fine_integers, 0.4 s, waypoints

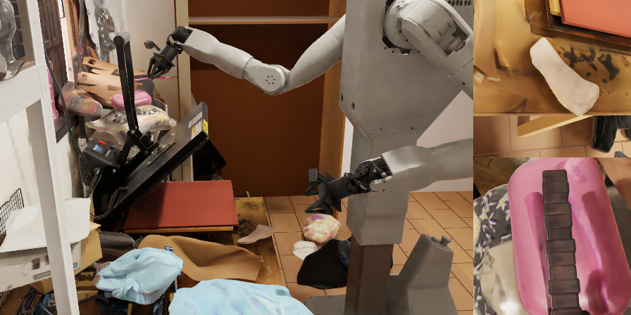R 809 -459 469, 62 35 -70, 48 -88 -1, 23. L 317 253 216, 67 -48 -57, -15 -83 53, 55. Base. Camera 650 1492 819, -9 -93 -34, -100 10 0
80945,-45858,46853,-26395,-6682,-11086,2322,31745,25284,21639,23650,868,9824,5509,0,0,0

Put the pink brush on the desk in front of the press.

66894,-44984,45240,-26354,-7199,-10670,1631,31750,25269,21646,23653,880,9841,5461,-1,-1,1
